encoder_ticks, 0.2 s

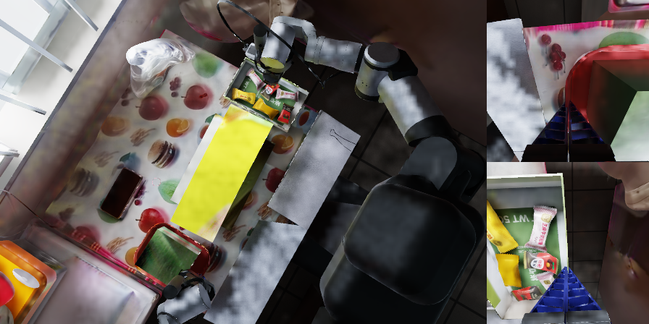R joints -54 -47 42 -55 -66 81 -78, 424 -350 58, 0 0 -100, 1 -100 0, 2. L joints -27 72 -40 -100 71 71 -30, 306 347 66, -1 -1 -100, 100 -2 -1, 4. Camera 330 31 1302, 4 -6 -100, -86 -51 0
1435,1511,2526,1425,1301,2970,1157,2,1738,2867,1598,907,2861,2857,1711,4

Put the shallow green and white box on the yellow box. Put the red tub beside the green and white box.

1426,1454,2505,1332,1276,3034,1193,0,1740,2928,1661,839,2913,2908,1697,0
